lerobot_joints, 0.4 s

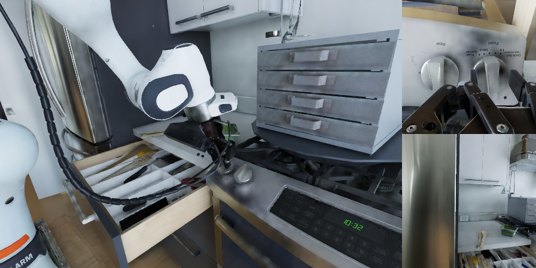R joints 33 -8 -51 -151 -3 166 -11, 490 -141 48, 33 -4 -94, 9 100 0, 44. Camera 60 -500 339, 66 67 -33, 69 -72 -7
{"j1.pos": 32.5, "j2.pos": -8.2, "j3.pos": -50.7, "j4.pos": -151.1, "j5.pos": -3.2, "j6.pos": 166.4, "j7.pos": -11.1, "grip.pos": 50}

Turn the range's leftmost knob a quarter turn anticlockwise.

{"j1.pos": 34.2, "j2.pos": -7.0, "j3.pos": -52.2, "j4.pos": -151.1, "j5.pos": -0.5, "j6.pos": 168.7, "j7.pos": -13.9, "grip.pos": 50}
